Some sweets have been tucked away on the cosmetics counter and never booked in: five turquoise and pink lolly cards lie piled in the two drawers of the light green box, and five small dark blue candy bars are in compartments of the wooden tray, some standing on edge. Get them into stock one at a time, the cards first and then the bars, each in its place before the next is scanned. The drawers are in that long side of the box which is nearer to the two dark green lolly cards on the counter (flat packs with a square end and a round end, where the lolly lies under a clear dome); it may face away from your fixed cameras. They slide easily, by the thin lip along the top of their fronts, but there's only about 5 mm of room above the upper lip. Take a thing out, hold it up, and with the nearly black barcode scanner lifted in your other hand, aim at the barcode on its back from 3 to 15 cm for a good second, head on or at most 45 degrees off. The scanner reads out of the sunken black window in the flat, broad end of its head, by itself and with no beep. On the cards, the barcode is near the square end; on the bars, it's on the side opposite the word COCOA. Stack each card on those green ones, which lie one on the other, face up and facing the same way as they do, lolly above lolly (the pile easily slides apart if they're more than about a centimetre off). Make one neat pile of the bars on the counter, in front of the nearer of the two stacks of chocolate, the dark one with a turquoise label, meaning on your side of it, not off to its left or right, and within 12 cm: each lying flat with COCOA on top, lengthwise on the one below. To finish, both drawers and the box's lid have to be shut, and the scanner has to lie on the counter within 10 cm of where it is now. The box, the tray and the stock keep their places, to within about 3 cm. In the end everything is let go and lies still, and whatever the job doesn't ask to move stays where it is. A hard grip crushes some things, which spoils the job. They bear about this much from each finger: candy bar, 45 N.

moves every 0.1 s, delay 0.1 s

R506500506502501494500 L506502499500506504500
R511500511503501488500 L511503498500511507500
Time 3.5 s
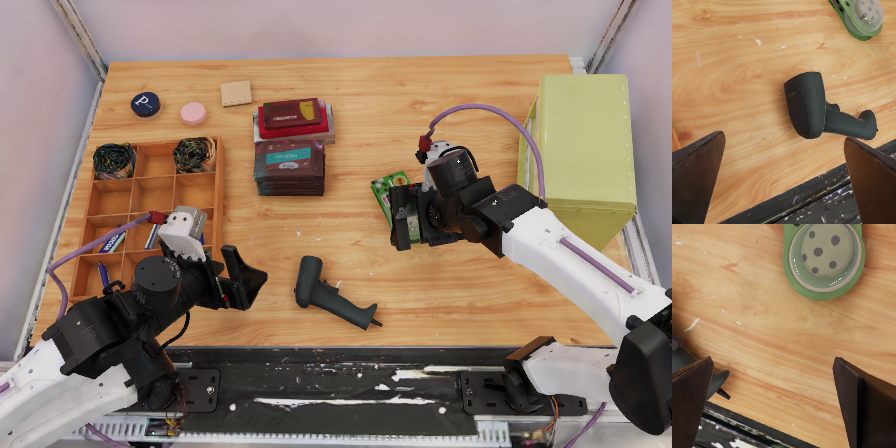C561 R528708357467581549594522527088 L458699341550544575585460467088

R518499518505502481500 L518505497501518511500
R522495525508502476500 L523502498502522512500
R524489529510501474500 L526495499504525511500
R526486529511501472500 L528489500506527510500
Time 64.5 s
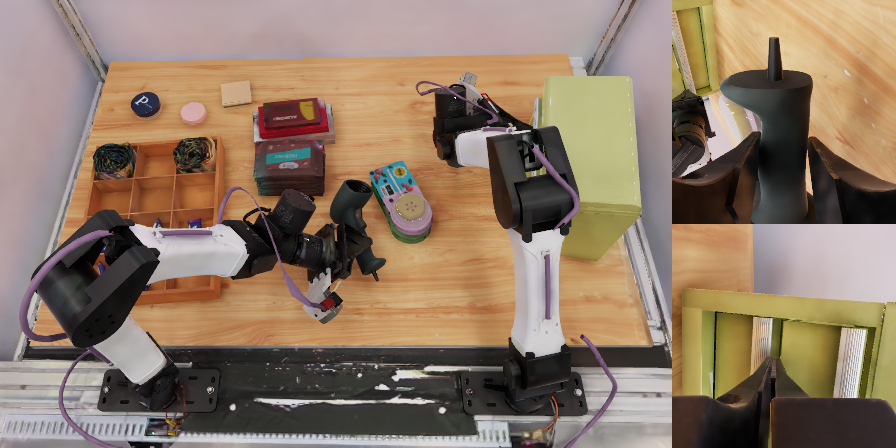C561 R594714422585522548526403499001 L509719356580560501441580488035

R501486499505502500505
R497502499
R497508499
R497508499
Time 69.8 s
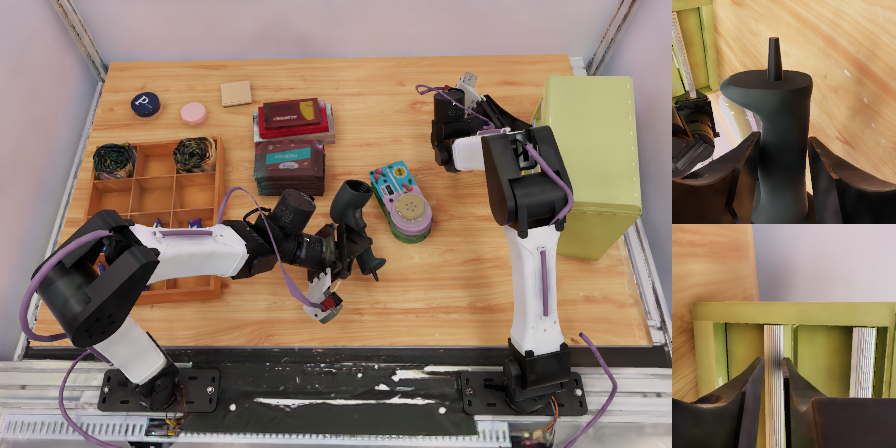C561 R593720423585520549526404494015 L509719356580560501441580488035

R500505498
R496506499
R494506500
R494506500
R492506501
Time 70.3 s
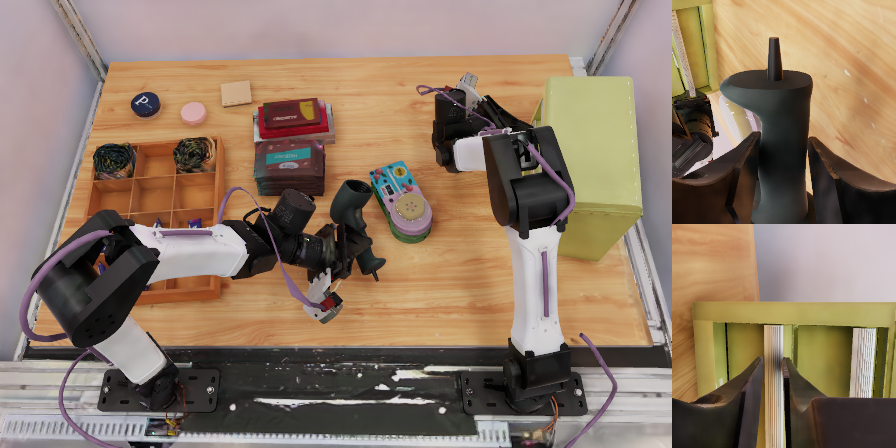C561 R593720423585520549526404494015 L509719356580560501441580488035

R491506501
R488506502
R486506503
R486506503
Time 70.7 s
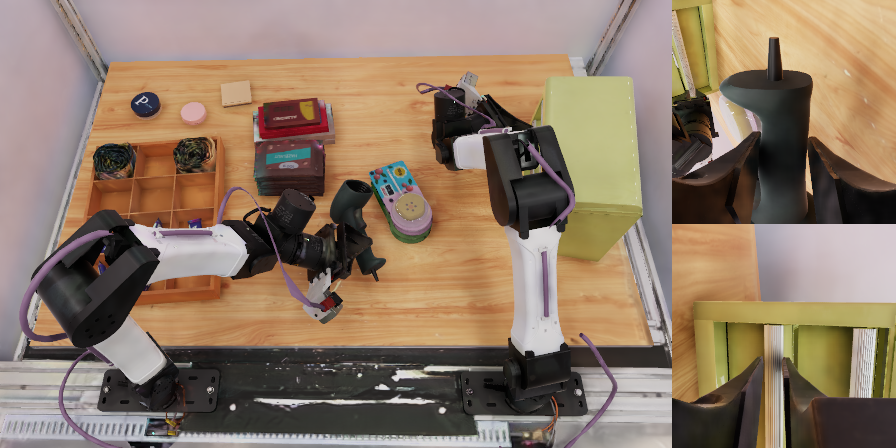C561 R592720423585521548527404494015 L509719356580560501441580488035

R487506502
R490506502
R492506501
R492506501
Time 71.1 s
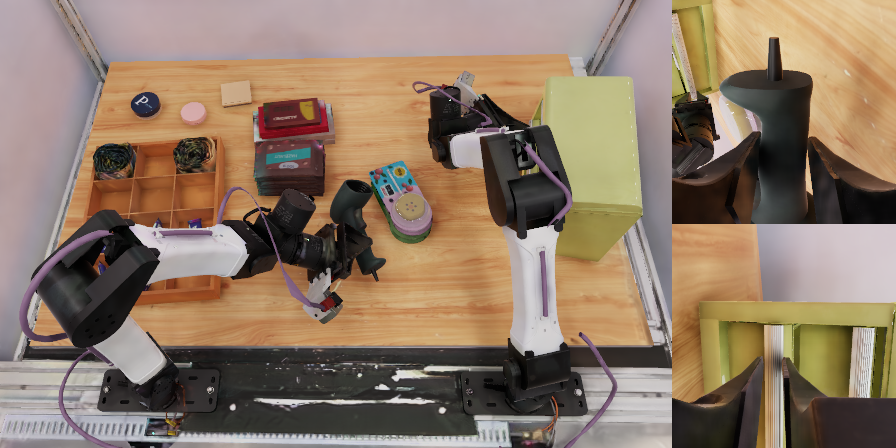C561 R591720423585521548527404494015 L509719356580560501441580488035

R492506501
R493506501
R496506501
R499506500
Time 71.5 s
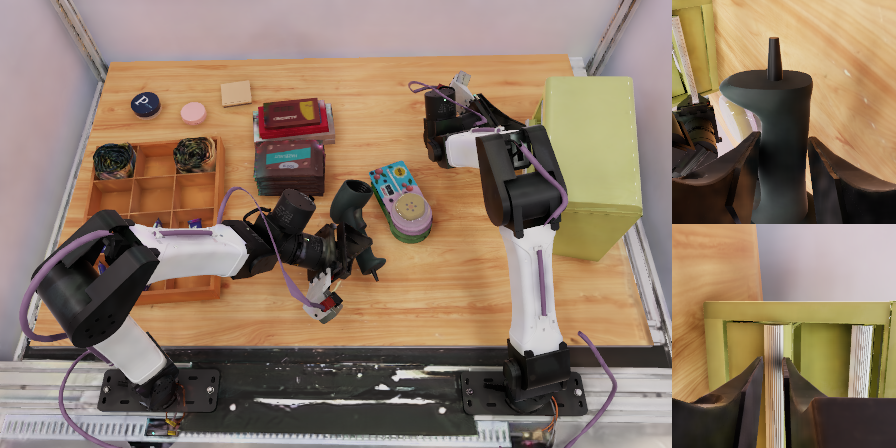C561 R589720423586519547525403493015 L509719356580560501441580488035

R501506500
R502506500
R502505500
R502505500
R501505500
R501505500
R501505500
R501505500
R500505500
R500505500
R500505500
R500505499
R499505499
R499505499
R491503501
R482502503
R475501504
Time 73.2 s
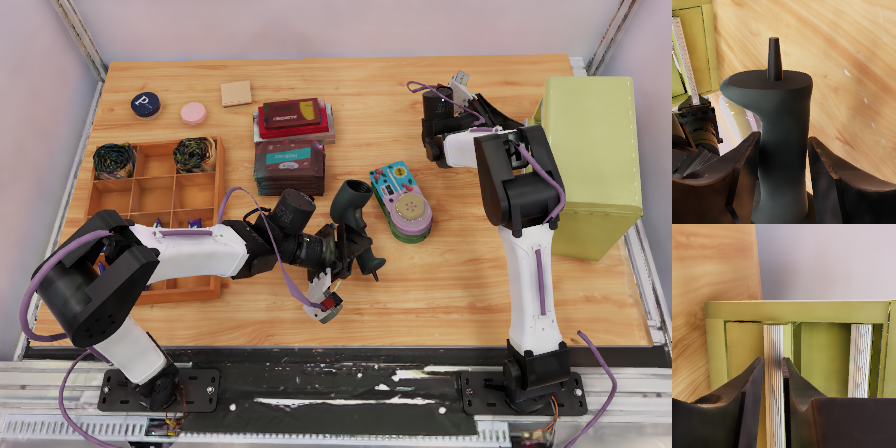C561 R588720424587518546524403492014 L509719356580560501441580488035

R467499505
R473499504
R482499502
R492499501
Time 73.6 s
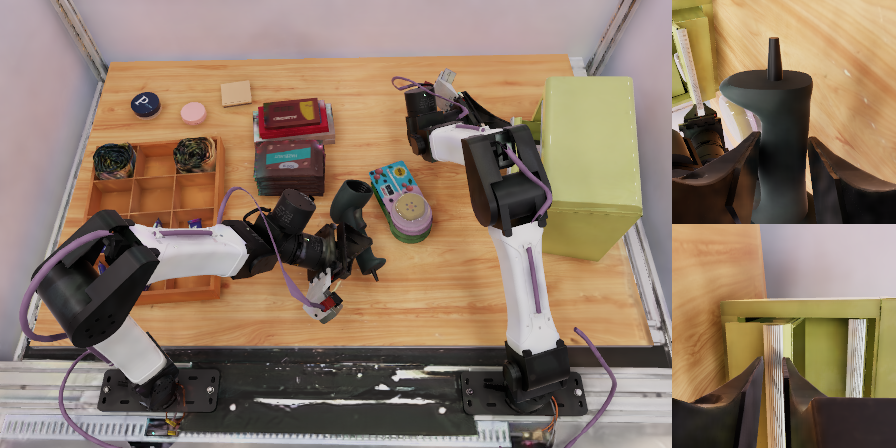C561 R581720425587518546524403492014 L509719356580560501441580488035

R497499500
R497499500499498501526
R497499500499498501526
R497499500499499500522
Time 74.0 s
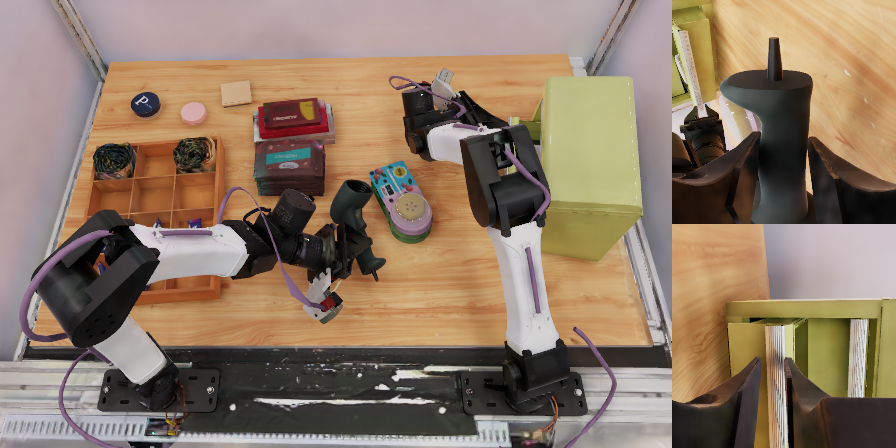C561 R580722426586521548527404493038 L509719356580560501441580488035

R499492498
R499489498
R499489498
R499489499
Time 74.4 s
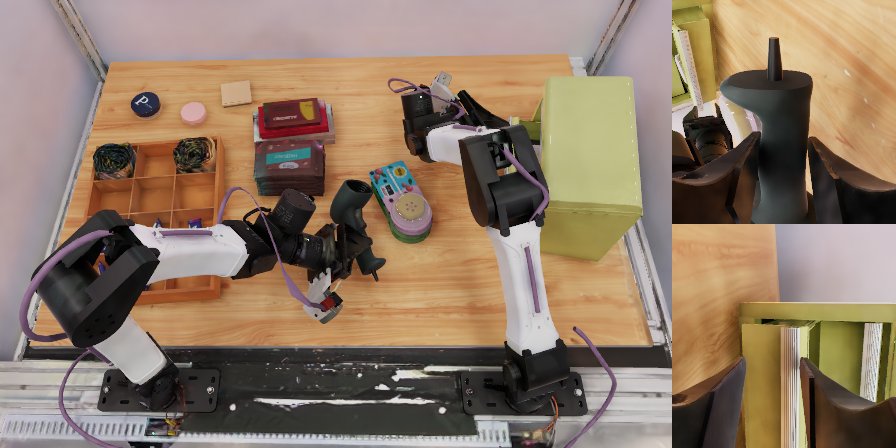C561 R580723425585521548527404494040 L509719356580560501441580488035

R490487501
R481485503
R477476495501505503500
R476470485502508509500
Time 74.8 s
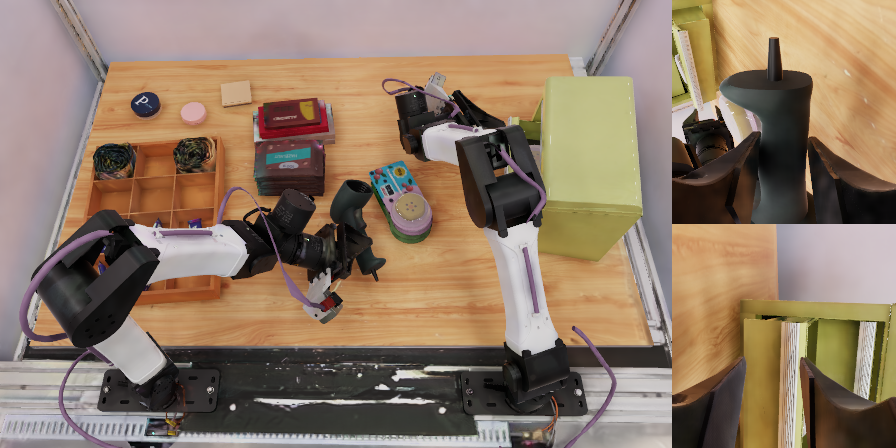C561 R575720427584522549528404495040 L509719356580560501441580488035

R486474467499512513500
R496482452494515515500
R503494453492513513500
R503496449490514515466
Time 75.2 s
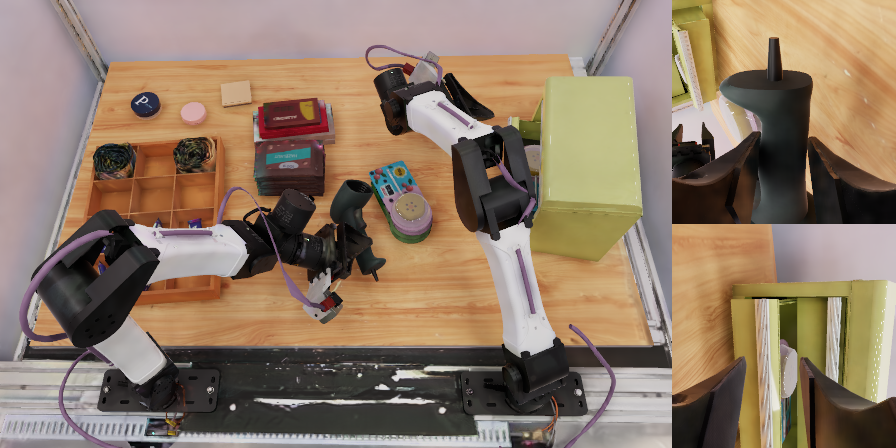C561 R569710420585533542540409490040 L509719356580560501441580488035

R500497447490513517466
R498494458493511515476
R495491457496511517500
R493484455499511520500
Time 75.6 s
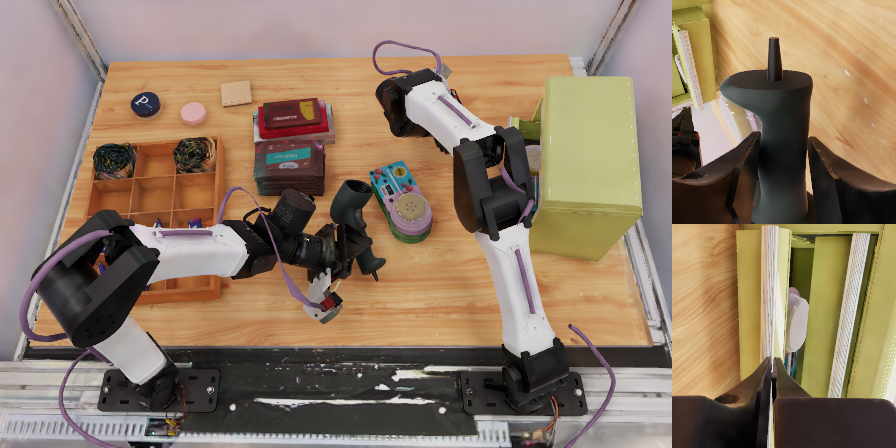C561 R568713407584547529550413495001 L509719356580560501441580488035

R494480460501510519500
R498481456501510520500
R503487455501510521500
R504496460499509518500
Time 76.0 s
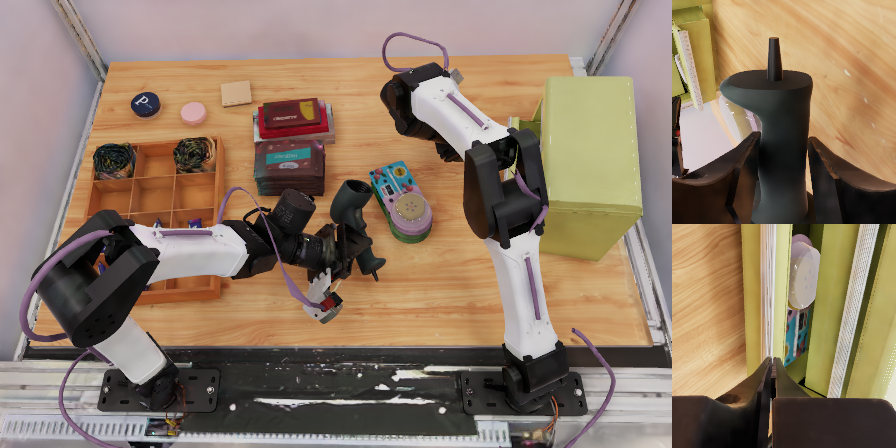C561 R566709395577560522563423492001 L509719356580560501441580488035

R512499465500509520500
R519501471502510521500
R524503473501510519500
R528505478502509519500
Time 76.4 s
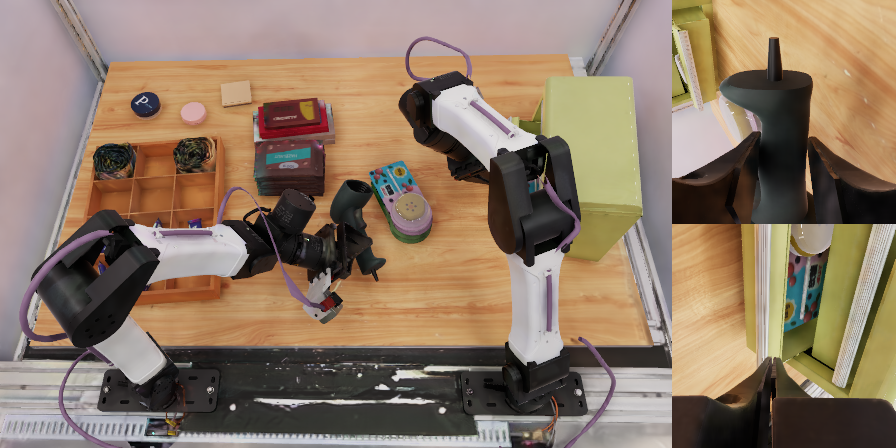C561 R571711382568573512574433489001 L509719356580560501441580488035

R526510483503506518500
R522514486502504515500
R513509495503502511500
R503502505504500508500
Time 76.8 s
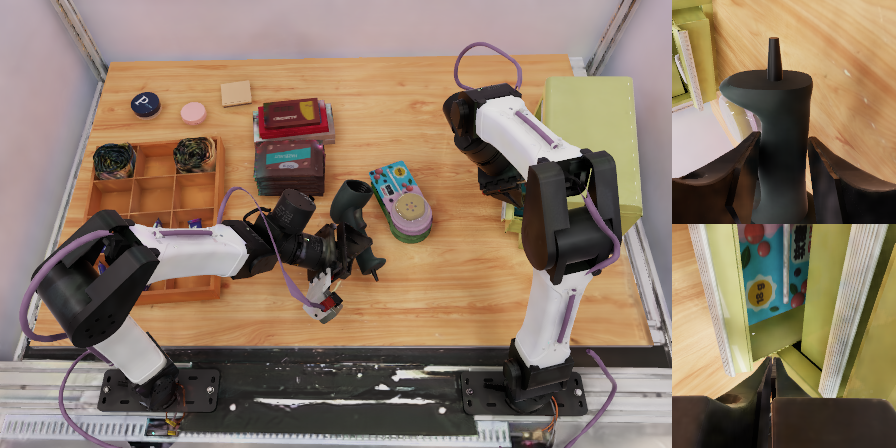C561 R579714374559581506580443483001 L509719356580560501441580488035

R498499508504499505500
R499497506504499504500
R501503504503499503500
R502509504503500502500
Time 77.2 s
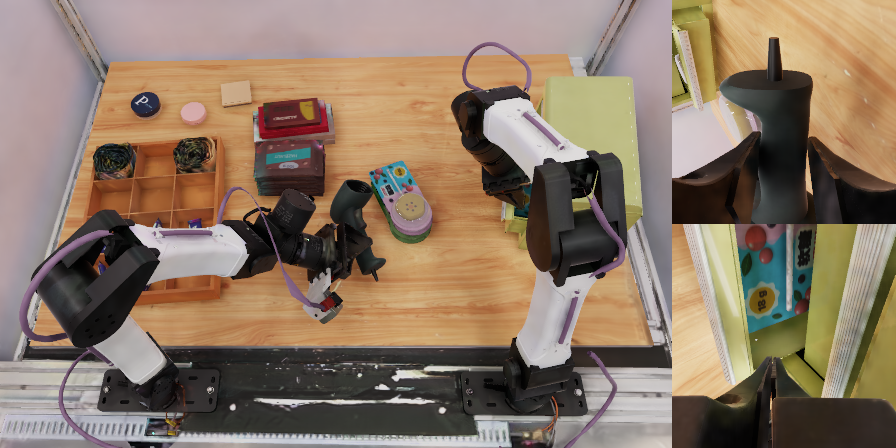C561 R579715376556582508582445483001 L509719356580560501441580488035

R502515503
R503517503
R503513504
R502508504
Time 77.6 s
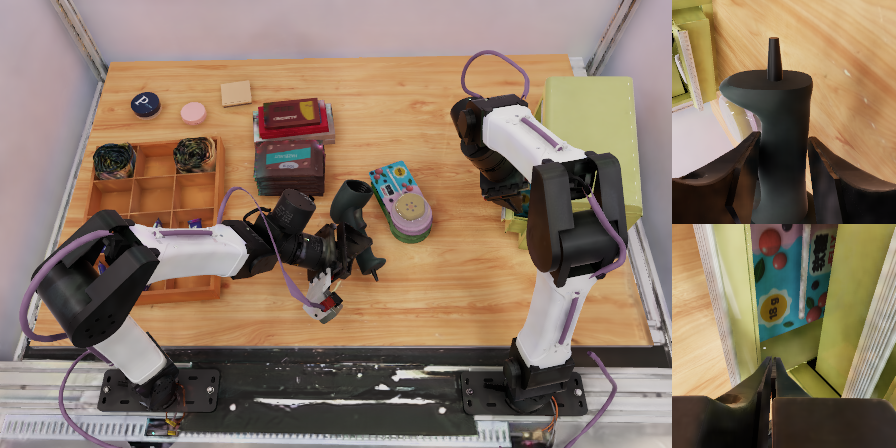C561 R579719375556582508582446484001 L509719356580560501441580488035

R494504507503500507505
R487503507504500512505
R480502508505501518500
R476501509506501521500
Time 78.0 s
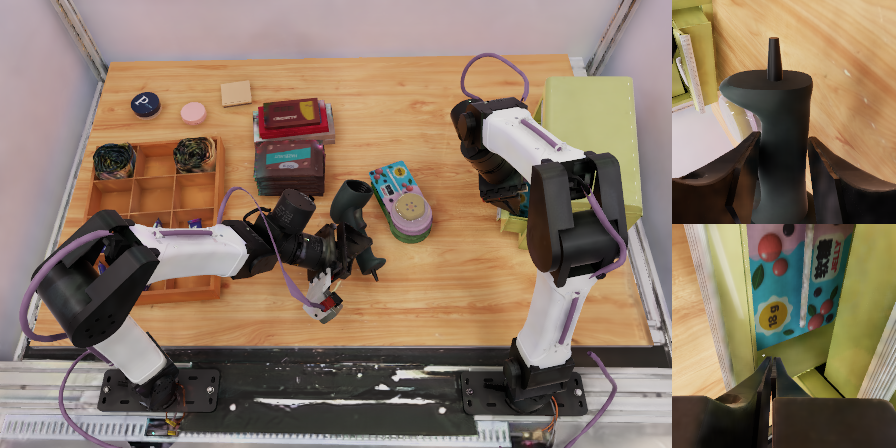C561 R577721376551585509585451484002 L509719356580560501441580488035

R473499510507501523500
R472497511507501524500
R471497511507501525500
R470497512507500525500
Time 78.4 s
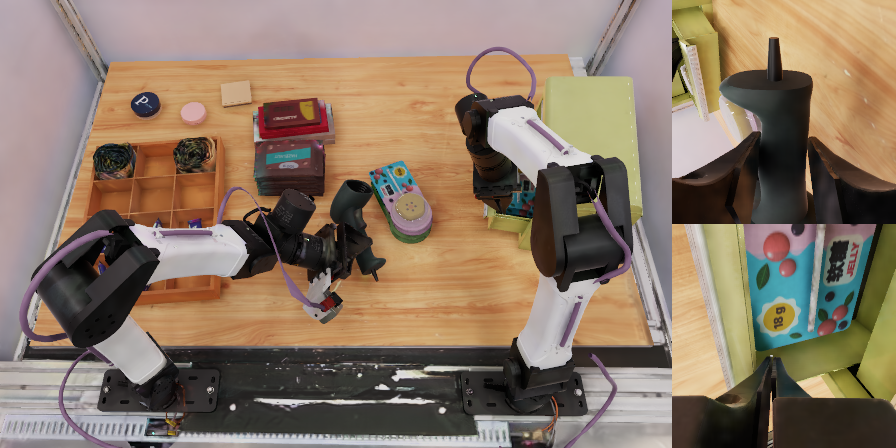C561 R570721377534593512593468481002 L509719356580560501441580488035

R471496512507500523500
R471496512507500522500
R472496511506500516500
R473496511505501511500
